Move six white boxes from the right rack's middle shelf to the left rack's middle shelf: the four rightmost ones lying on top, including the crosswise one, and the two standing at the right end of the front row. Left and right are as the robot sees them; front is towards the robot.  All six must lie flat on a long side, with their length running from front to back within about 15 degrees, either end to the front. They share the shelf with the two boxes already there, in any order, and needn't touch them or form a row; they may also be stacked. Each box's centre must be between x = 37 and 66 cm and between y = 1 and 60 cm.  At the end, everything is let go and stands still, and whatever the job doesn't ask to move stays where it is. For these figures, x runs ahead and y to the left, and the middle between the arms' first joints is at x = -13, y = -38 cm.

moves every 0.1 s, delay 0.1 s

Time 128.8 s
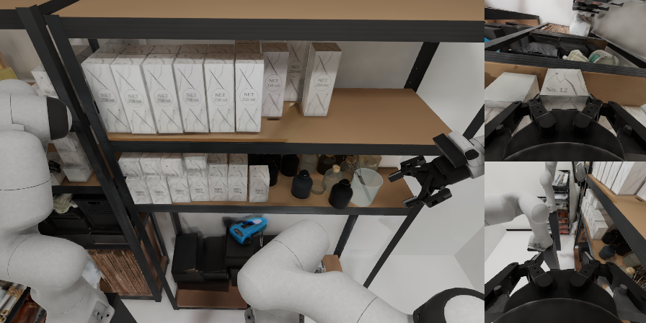C541 R601637375423564501501501600085e586625285 L289704466494588548401499490083e368583383

L504489492
L504480486
L510466477499505500500
L516456466497509500500
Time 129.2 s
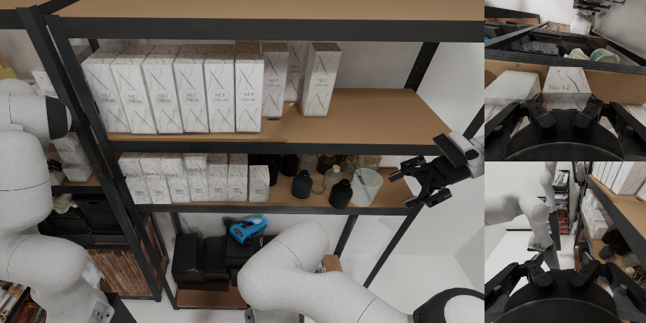C541 R601637375423564501501501600085e586625285 L289703467494587549400499490085e368582381

L531452454495520501500
L546453446495529502500
L558458442495537501500
L566463441495541500500
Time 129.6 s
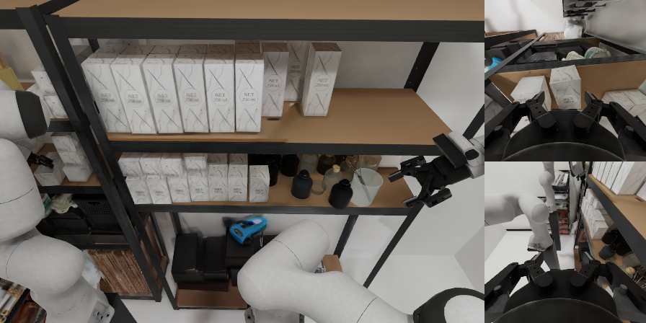C541 R601637375423564501501501600085e586625285 L292688459497590543401491512085e365573365

L575463438496548501500
L579460435496554502500
L581458434497558505500
L580458435498560508500
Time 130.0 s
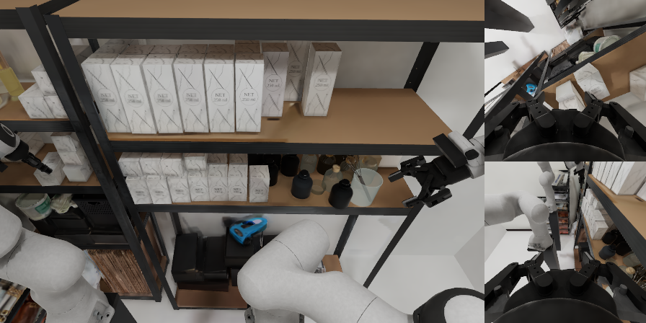C541 R601637375423564501501501600085e586625285 L309676443513593533420490559085e357568332

L579463437500561510500
L579469438500562512500
L578475440501562512500
L576479441501561513500
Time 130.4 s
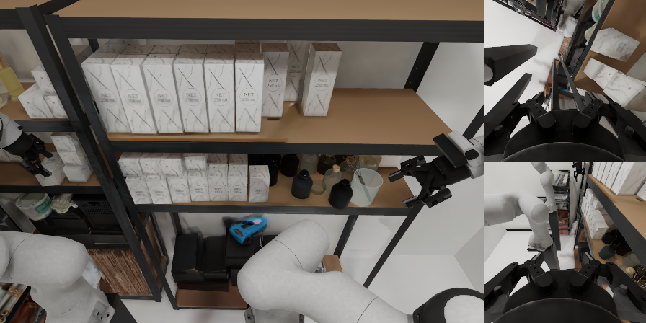C541 R601637375423564501501501600085e586625285 L331661428522595521472485595085e356573305

L575482443503561513500
L575484446503562513500
L577488451504562512500
L578492454505562512500
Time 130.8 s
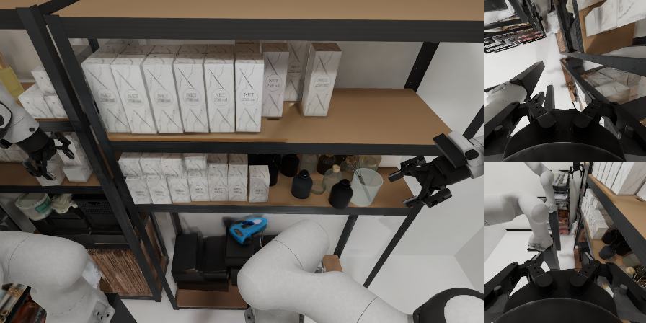C541 R601637375423564501501501600085e586625285 L355651413521597510536483592085e354582288

L579500459505562511500
L580506463505562511500
L583515469505561509500
L586521474504560508500
